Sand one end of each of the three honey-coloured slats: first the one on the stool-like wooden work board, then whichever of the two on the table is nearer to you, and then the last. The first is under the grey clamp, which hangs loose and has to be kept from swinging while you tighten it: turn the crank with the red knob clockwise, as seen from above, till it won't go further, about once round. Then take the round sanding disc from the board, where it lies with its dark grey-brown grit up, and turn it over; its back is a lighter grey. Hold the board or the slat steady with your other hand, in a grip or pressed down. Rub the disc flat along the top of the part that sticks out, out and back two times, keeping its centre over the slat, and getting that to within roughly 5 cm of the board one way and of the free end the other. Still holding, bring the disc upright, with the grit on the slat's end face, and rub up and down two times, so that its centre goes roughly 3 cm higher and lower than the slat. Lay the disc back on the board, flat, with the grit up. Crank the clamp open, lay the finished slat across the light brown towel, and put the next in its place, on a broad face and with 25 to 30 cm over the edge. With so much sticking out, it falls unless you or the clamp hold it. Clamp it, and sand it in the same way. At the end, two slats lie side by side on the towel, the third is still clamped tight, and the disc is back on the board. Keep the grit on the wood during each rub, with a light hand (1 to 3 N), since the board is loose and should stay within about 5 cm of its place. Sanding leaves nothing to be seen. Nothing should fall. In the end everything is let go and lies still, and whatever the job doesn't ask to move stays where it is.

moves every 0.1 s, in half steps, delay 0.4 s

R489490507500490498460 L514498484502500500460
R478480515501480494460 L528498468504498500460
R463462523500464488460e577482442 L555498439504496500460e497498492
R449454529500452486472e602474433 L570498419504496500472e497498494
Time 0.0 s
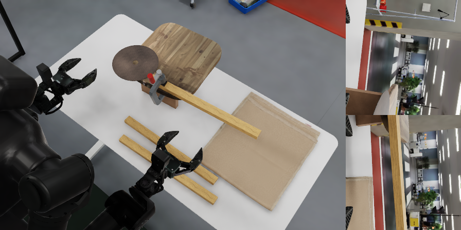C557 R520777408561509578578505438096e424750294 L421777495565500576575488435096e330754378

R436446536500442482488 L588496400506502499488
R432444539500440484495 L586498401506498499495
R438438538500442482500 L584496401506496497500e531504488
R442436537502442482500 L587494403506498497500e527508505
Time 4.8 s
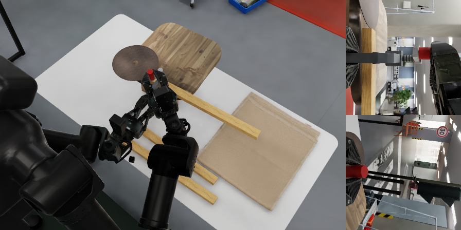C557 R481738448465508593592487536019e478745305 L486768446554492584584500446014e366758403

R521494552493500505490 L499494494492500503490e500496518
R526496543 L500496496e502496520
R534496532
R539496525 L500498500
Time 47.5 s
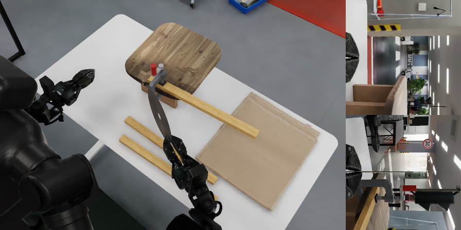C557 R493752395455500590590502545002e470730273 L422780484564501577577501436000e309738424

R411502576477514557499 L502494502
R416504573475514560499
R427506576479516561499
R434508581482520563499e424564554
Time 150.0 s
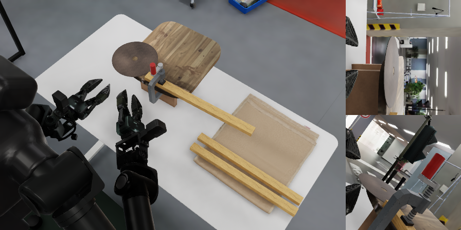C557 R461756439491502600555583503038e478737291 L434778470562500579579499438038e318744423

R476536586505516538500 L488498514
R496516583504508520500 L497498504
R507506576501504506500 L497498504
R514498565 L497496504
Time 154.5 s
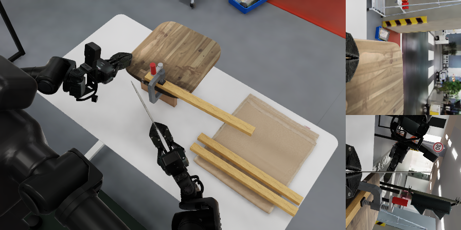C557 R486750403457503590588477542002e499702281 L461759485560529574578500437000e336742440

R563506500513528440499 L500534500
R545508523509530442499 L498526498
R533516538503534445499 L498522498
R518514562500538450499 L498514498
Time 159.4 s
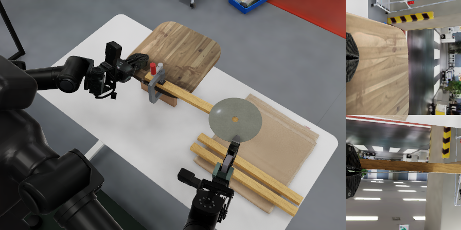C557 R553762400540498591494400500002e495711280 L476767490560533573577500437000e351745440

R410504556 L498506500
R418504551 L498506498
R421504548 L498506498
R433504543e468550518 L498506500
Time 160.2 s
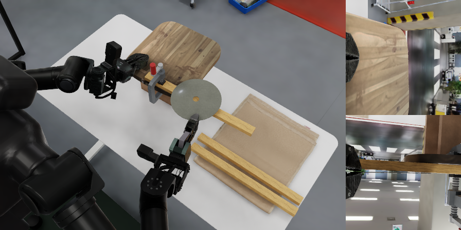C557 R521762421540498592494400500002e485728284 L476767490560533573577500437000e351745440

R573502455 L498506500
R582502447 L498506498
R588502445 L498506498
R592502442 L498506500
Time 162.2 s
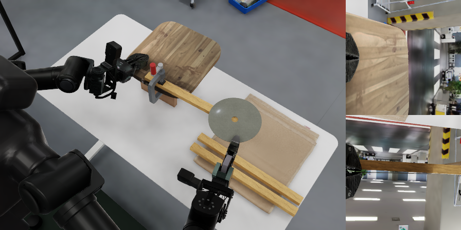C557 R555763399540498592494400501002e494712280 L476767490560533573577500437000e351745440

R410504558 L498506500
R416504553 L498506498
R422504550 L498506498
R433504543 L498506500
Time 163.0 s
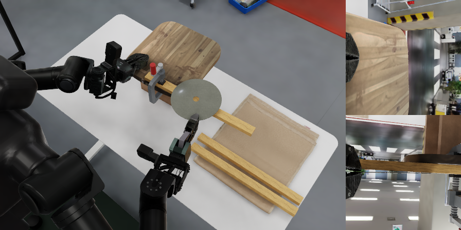C557 R521763421540498592494400500002e483730283 L476767490560533573577500437000e351745440

L498506500
L498506498
L498506498
L498506500
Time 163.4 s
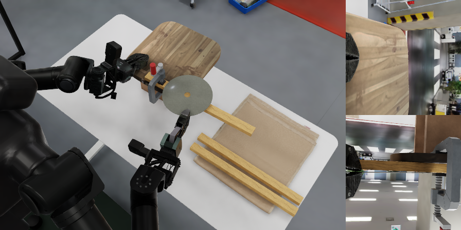C557 R515763425540498592495400500002e480733285 L476767490560533573577500437000e351745440

L498506500
L498506498
L498506498
L498506500
L498506500
L498506498
R515492488502500502499 L498506498
R529480476503500506499 L498506500
R565474456504502503499 L498506500
R586472445506500501499 L498506498
R605484434 L498506498
R610488432 L498506500
R610490430 L498506500
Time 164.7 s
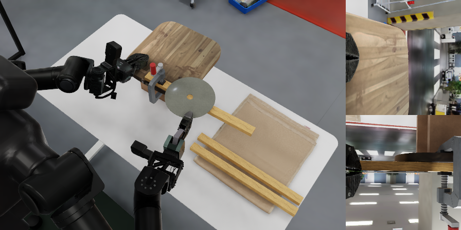C557 R519762421539499592499400500002e483729283 L476767490560533573577500437000e351745440

R608490430 L498506498
R610490430 L498506498
R610490432 L498506500
R605494434505504509499e507498507 L498506500
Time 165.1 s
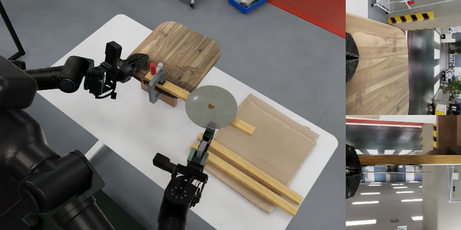C557 R538760409539498592500400498002e490716279 L476767490560533573577500437000e351745440

R597496439513506523499e500520512 L498506498
R565502460523508539499 L498506498
R534508482529508551499 L498506500
R511514493529508557499 L498506500
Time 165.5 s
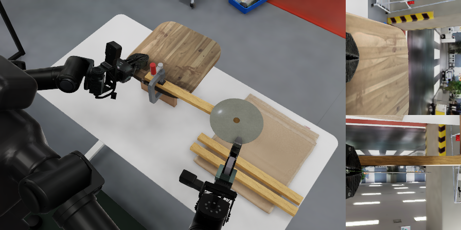C557 R558760395539499592502400498002e494709279 L476767490560533573577500437000e351745440

R509514495529508557499 L498506498
R502514498531506557499 L498506498
R498516500533508556499 L498506500
R492518503533508554499 L498506500
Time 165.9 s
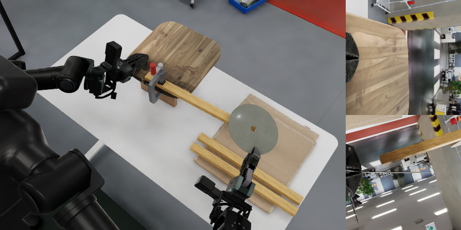C557 R568763388543498590533407482002e493715281 L476767490560533573577500437000e351745440

R489522505533506554499 L498506498
R487528508535506554499 L498506498
R485528512535508554499 L498506500
R482542514535508552499 L498506500
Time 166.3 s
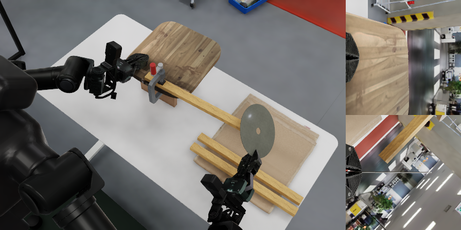C557 R568767387548498588566436462002e489723283 L476767490560533573577500437000e351745440

R478550515533506550499e455554524 L498506498
R483556512520504532499 L498506498
R497544506509504511499 L498506500
R508522501 L498506500
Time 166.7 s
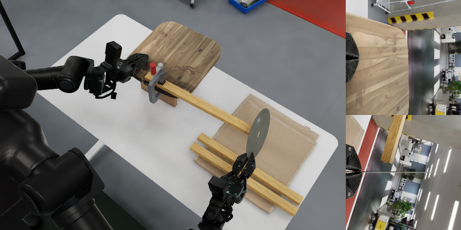C557 R566774389553498585582478448002e483731285 L476767490560533573577500437000e351745440

R506504499 L498506498
R506492499 L498506498
R504494500 L498506500
R506494499 L498506500
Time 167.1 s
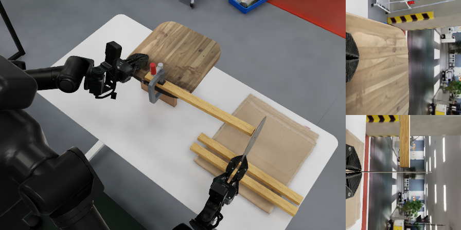C557 R562784391555498584584500445002e477740290 L476767490560533573577500437000e351745440

R506494499 L498506498
R504494500 L498506498
R504496498 L498506500
L498506500
L498506498
L498506498
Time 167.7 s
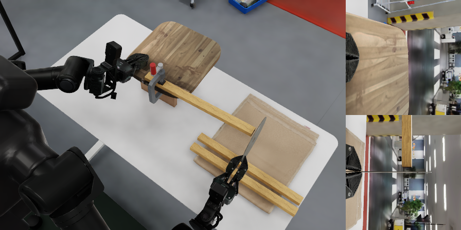C557 R562785391555498583583500445002e476740292 L476767490560533573577500437000e351745440

L498506500
L498506500
R496500502498496496499 L498506498
R493500505497494494499 L498506498
R493500507498496496499 L498506500
R491502509 L498506500
R491502507 L498506498
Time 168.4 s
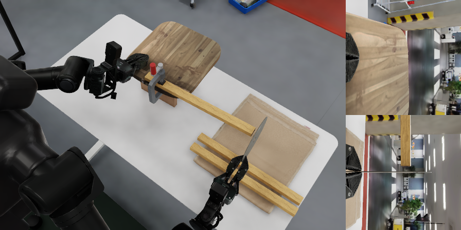C557 R562784391555498584584500445002e476740292 L476767490560533573577500437000e351745440

R493504505 L498506498
R494492503 L498506500
R494480503 L498506500
R494464503 L498506498
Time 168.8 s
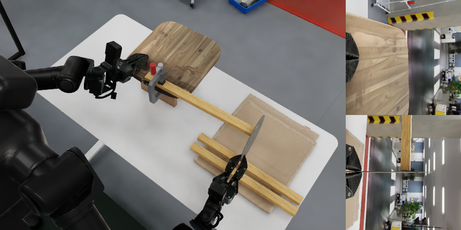C557 R561784392553498585584497447002e477740292 L476767490560533573577500437000e351745440

R496454502 L498506498
R496448502 L498506500
R494448503 L498506500
R494450501 L498506498
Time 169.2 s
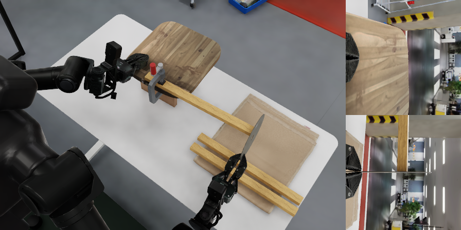C557 R561782392554498584584498446002e477738289 L476767490560533573577500437000e351745440

R494452501 L498506498
R496458502 L498506500
R496464502 L498506500
R496494500 L498506498
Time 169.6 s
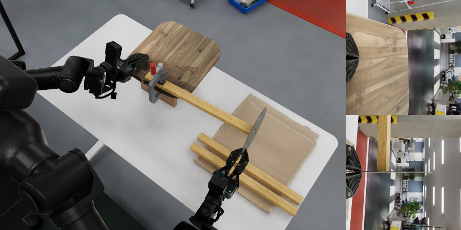C557 R561771392554498584584498446002e480731283 L476767490560533573577500437000e351745440

R496522502 L498506498
R498544502 L498506500
R498548502 L498506500
R498552502 L498506498
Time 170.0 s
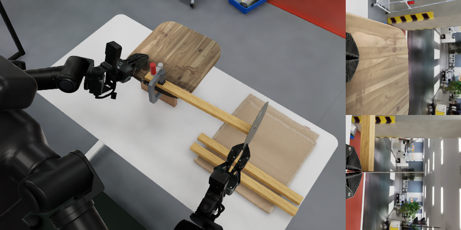C557 R561764392553498585585497447002e483726279 L476767490560533573577500437000e351745440

R499554504 L498506498
R499554504e476544535 L498506498
R497552504e476542537 L498506500
R497544504 L498506498
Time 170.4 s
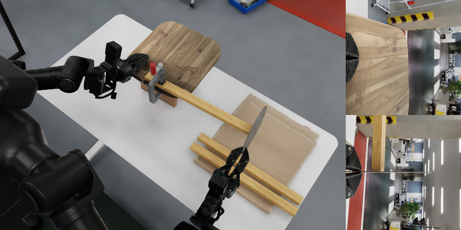C557 R561770392553498585585497447002e481730282 L476767490560533573577500437000e351745440

R497538506 L498506498
R497510504 L498506498
R497484504 L498506500
R495460505 L498506498
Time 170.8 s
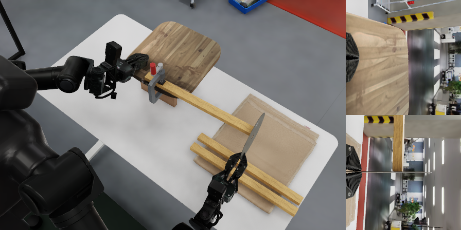C557 R561780392553498584584497446002e476738288 L476767490560533573577500437000e351745440

R494452503 L498506498
R494450503 L498506500
R494448503 L498506498
R494448503 L498506498
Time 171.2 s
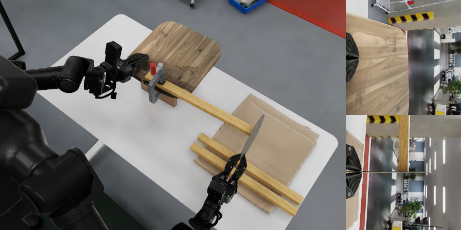C557 R561782392554498584584498446002e476739289 L476767490560533573577500437000e351745440

R494450501 L498506498
R494458501 L498506498
R496462502 L498506498
R496494502 L498506498
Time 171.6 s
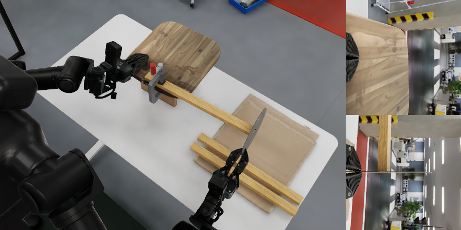C557 R561772392554498584584498446002e479733283 L476767490560533573577500437000e351745440

R496520502 L498506498
R498544502 L498506498
R499550504 L498506498
R497552504 L498506498
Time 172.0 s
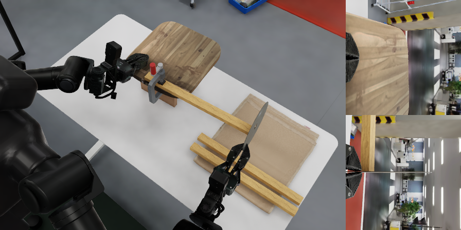C557 R560764392554498584584498446002e481727279 L476767490560533573577500437000e351745440

R497554504 L498506498
R497554504 L498506498
R497554504 L498506498
R497546504 L498506498
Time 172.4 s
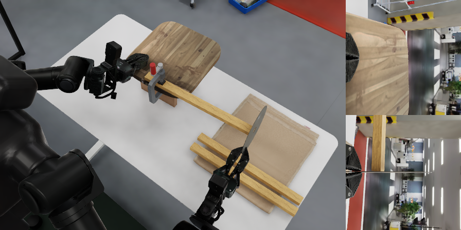C557 R561771392553498585584497447002e479732283 L476767490560533573577500437000e351745440

R497540504 L498506498
R497524506e486520520 L498506498
R495510507e491512509 L498506498
R497502504 L498506498
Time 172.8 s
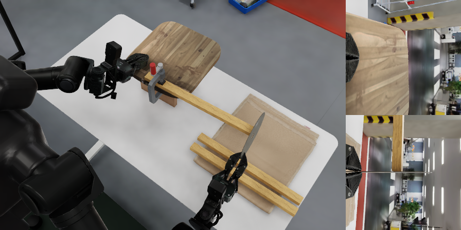C557 R561781392554498584584497446002e476739289 L476767490560533573577500437000e351745440

R494502503 L498506498
R494502503 L498506498
R495502505 L498506498
R494502503 L498506498
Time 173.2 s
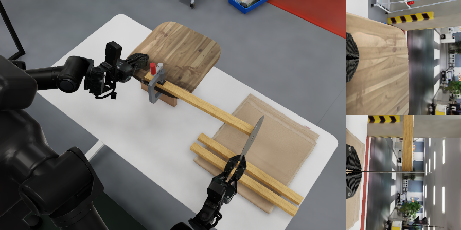C557 R561785392554498584584497446002e474742292 L476767490560533573577500437000e351745440

R496502502 L498506498
R496502502 L498506498
R496502502 L498506498
R496500502 L498506498
R496500502 L498506498
L498506498
L498506498
L498506498
R515492488500500502499 L498506498
R531482474502502504499 L498506498
R522462435502492502499 L496484497
R508446400502484502499 L493462495
R495442380500478498499 L462442489504500498500
R479442382498474498499 L434424486511498491500
R468442393498468498499 L404448478513498488500
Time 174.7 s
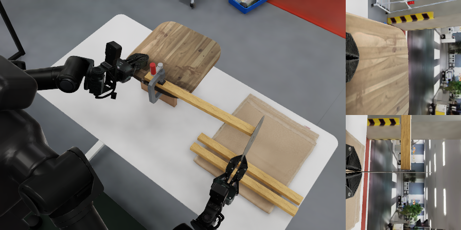C557 R561783390551498586586500449002e475740289 L475767490560534573577500437000e350744440

R454438407498462498499 L389470469514498486500
R432444468498458498499 L379490471515498488500
R416452523498458498499 L379502469515498488500
R406454556500456500499e517470494 L391534483515500488500e398468456
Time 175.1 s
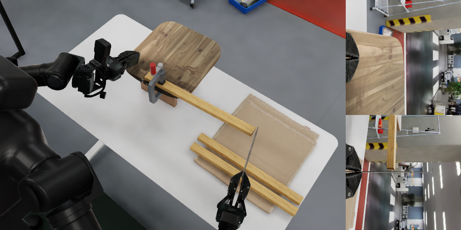C557 R556771369532498595595500468002e477727276 L465759487560531574578501437000e341742441

R409456560500458500499e518476500 L403566496515504488500e421478451
R411454564500462500499 L411588515515502490500
R408460568500464500499 L422594524515502490500
R404468568502468500499 L446572519511502493500
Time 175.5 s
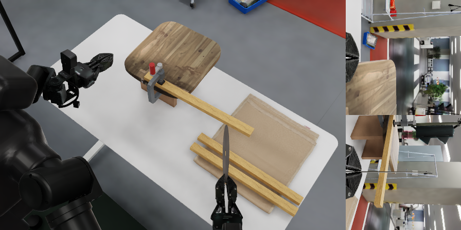C557 R538762366499499600600500501002e481716270 L442757482561516578579500439000e318737436

R404472570502474500499 L460552515507500495500
R406476572502480500499 L485516510505500495500
R406478574502484500499e503512510 L497500504
R405484574501488506499e497520508 L506484501
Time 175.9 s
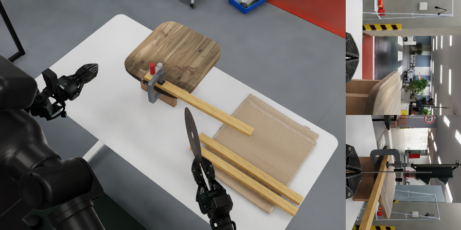C557 R517755379470500595595500530002e485711271 L426774484563503577577500437000e308736428

R407480576501492510499 L506484501
R407486578495498521499 L506484501
R407488582490502530499 L506484501
R407492580485508544499 L504488503
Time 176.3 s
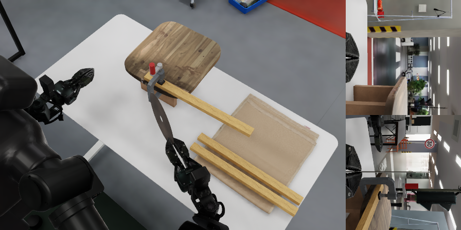C557 R495753393456501590590501544002e487712273 L421780485563501577577501437000e309738425

R411494582483514555499 L502492504
R417498577479514559499 L502494502
R423498574477516561499
R433502579480520563499e440582534
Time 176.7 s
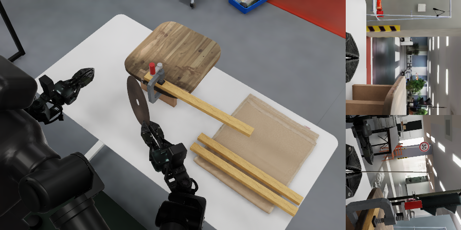C557 R475753409455500589587519545002e486718276 L422779485563501577577500437000e309738425

R438506584482520563499e421594546
R458510596486524562499
R473510604490528562499
R488522614494532561499
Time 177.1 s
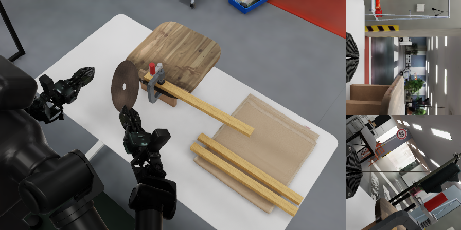C557 R458754425466498594574561528002e479730281 L422778485564500577577500436000e309738425

R499526621496536561499
R509530624495538559499
R509532622497536557499
R516540593497524539499e458514600
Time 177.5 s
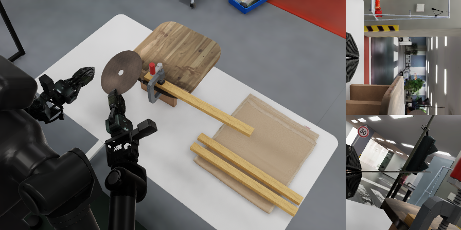C557 R449756445485496599543590510002e460748295 L422778486564500577577500436000e309738425

R518548564497512521499e509504569
R520544532497504506499
R510532515
R509522505
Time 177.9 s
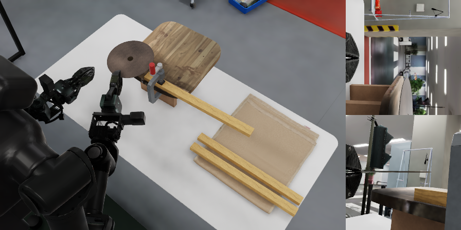C557 R451760466510496599510599503002e438758315 L422778486564500577577500436000e309738425

R508512503e519500506
R508506501e517500504
R504506500
R504506500
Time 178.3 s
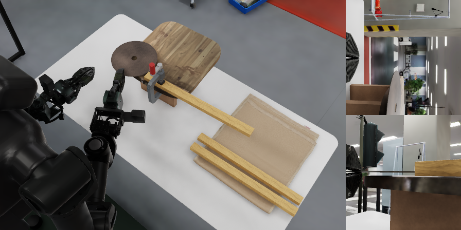C557 R452767474515498599502600502002e439758324 L422778486564500577577500436000e309738425

R506508499
R506506499
R506504499
R504502500
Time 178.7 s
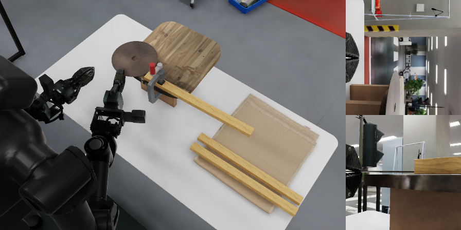C557 R453768475515498599501600502002e441758325 L422778486564500577577500436000e309738425

R504502500
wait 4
R500500500500500500540 L500500500500500500540
R500500498500500500540 L500500500500500500540
R498500480500500498540 L500500500500500500540
R493500463500500500521e532498466 L500500500500500500522
R488504433500500500510e539494439 L500500500500500500511
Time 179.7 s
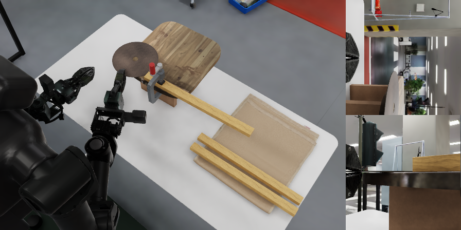C557 R453768475515498599501600501005e442758324 L422778486564500577577500436004e309738425

R473498415
R486494401499488490500
R503488395498480480500
R526480398497478472500
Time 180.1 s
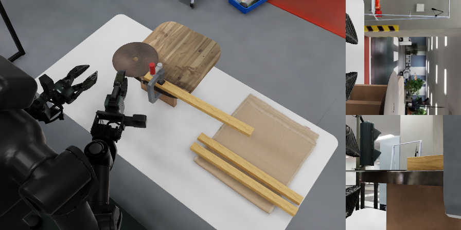C557 R454769469517499599501600501046e445758319 L422778486564500577577500436045e309738425

R529478408497476472500
R524480431499482478500
R516486452500488482500
R501492476499492492500
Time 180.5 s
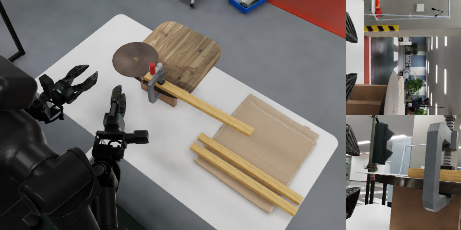C557 R454768449507499600511599500048e456752301 L422778486564500577577500436048e309738425

R501496492
R496498499
R496500499
R496500499
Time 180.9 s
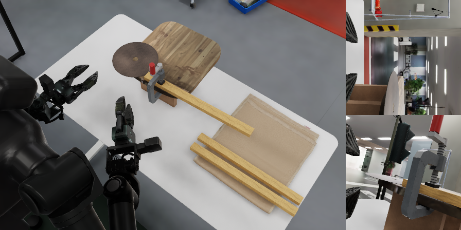C557 R458764437496500600526597501048e469743289 L422778486564500577577500436048e309738425

hold
hold
hold
hold
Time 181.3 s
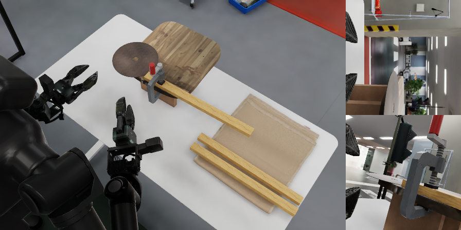C557 R459764436495500600526597501048e470742288 L422778486564500577577500436048e309738425

hold
hold
hold
hold
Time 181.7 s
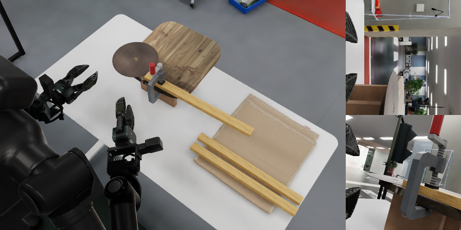C557 R458764436495500600526597501048e470742288 L422778486564500577577500436048e309738425

hold
hold
hold
hold
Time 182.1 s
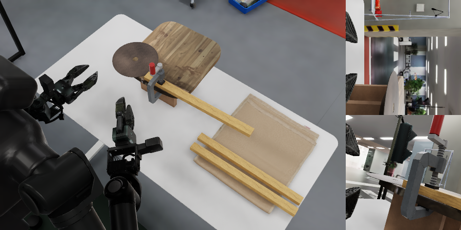C557 R458764436495500600526597501048e470742288 L422778486564500577577500436048e309738425

hold
